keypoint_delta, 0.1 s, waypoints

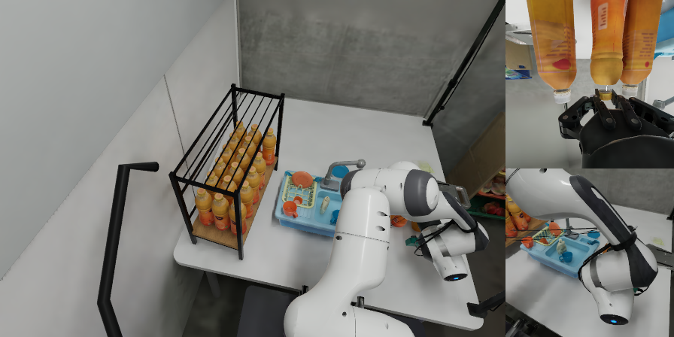R 657 949 667, 6 14 99, -100 -3 6, 31. Camera 1152, 0 76 65, 100 0 0

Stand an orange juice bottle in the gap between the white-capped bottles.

R508501500472504500535507496
